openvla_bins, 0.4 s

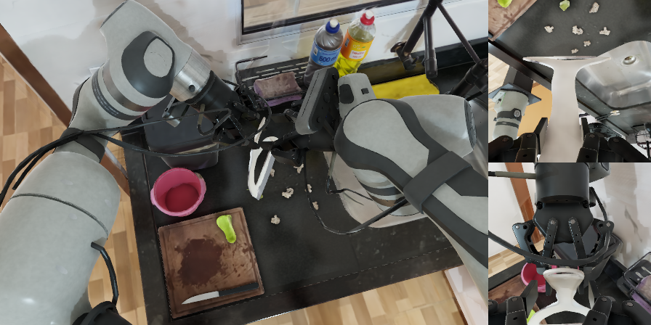R 51 -62 741, -73 -4 69, 39 -85 36, 62. L 27 -56 780, 66 51 55, 36 -86 36, 42. Camera 1033, 0 -39 -92

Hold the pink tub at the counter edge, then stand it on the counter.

125 142 140 115 155 166 179 84 138 124 137 130 155 7
